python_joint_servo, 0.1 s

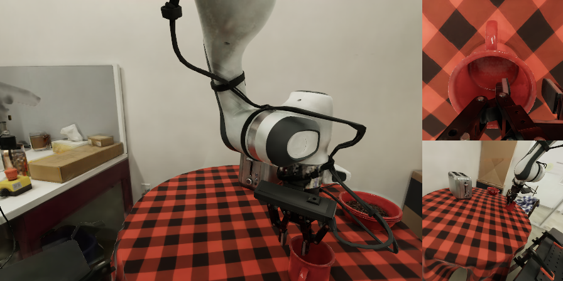R joints -17 30 1 -125 0 157 -22, 534 -155 70, 0 0 -100, -10 100 0, 42. Camera 110 -308 424, 69 68 -25, 71 -71 0
arm.servo_j([-0.300, 0.529, 0.015, -2.178, 0.005, 2.740, -0.381])
arm.gripper.move(0.042)

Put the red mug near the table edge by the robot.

arm.servo_j([-0.296, 0.553, 0.012, -2.168, 0.003, 2.755, -0.376])
arm.gripper.move(0.043)
